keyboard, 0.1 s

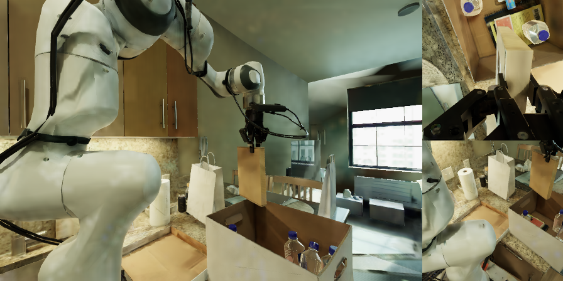R 181 38 699, 2 100 3, -92 3 -40, 24. Camera 547, 0 0 100, 100 2 0

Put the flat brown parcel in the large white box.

> d12 w2 q3 x24
